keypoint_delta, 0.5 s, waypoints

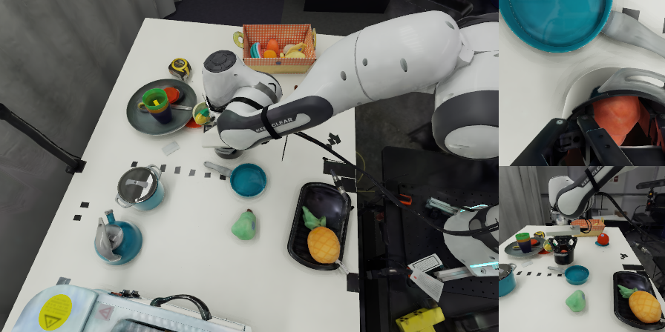R -63 768 448, 0 100 0, -100 0 -3, 46. Camera 832, 0 90 44, 100 0 0

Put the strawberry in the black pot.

R504499500505499501496500500
